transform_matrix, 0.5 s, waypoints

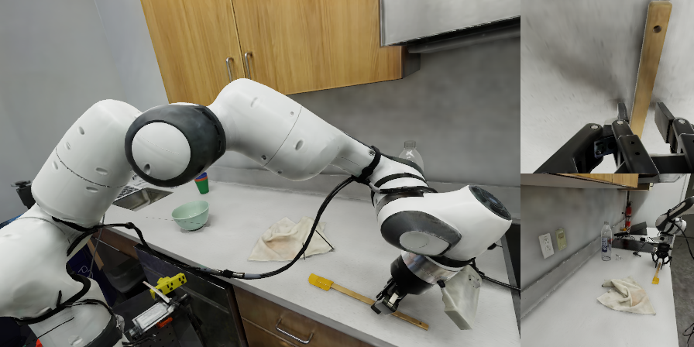R 561 -279 15, -11 47 -88, -98 -21 1, 32. Camera 137 -555 541, 49 81 -32, 81 -56 -17
matrix: 0.185 -0.977 -0.108 0.561 -0.856 -0.214 0.470 -0.279 -0.483 0.006 -0.876 0.015; gripper: 0.032

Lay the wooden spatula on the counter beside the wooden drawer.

matrix: 0.186 -0.976 -0.109 0.562 -0.856 -0.216 0.470 -0.284 -0.483 0.006 -0.876 0.074; gripper: 0.088
